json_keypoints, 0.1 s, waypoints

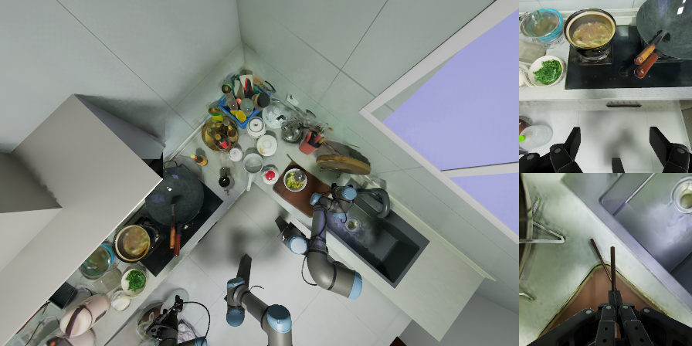R 20 -746 89, -6 -6 -100, -74 67 0, 3. L 370 358 413, 48 2 -88, 0 -100 -2, 87. Camera 418 -394 1453, 7 -7 -100, -74 -67 0
{"right": {"points": [26.7, -739.3, 208.3, 28.5, -754.0, 88.6, 11.2, -738.2, 88.7]}, "left": {"points": [312.8, 356.1, 518.5, 370.3, 304.7, 412.2, 370.2, 411.6, 414.2]}}

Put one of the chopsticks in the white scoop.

{"right": {"points": [119.3, -686.8, 281.8, 121.7, -701.4, 162.3, 105.1, -690.1, 162.3]}}
